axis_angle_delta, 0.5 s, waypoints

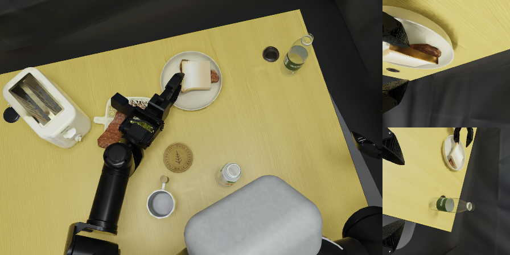R 268 -441 236, 74 32 -60, 40 -92 0, 92. L 557 -8 72, 66 -66 -37, 27 -25 93, 56. Camera 158 59 1127, 22 -6 -97, -25 -97 0

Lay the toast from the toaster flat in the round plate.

left position: -1.4 1.4 1.3; rotation: 0.79 -0.33 -0.51 0.7; gripper: 9.2
